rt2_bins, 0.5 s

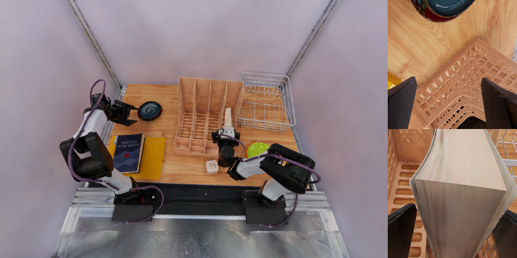R 306 -135 135, 99 -12 -1, -12 -98 14, 74. L 391 345 156, 61 -25 -75, 70 -27 66, 60. Camera -108 12 855, 51 2 -86, 2 -100 -1

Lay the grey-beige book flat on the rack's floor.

0 129 127 128 129 127 127 255 128 128 128 128 128 128 73
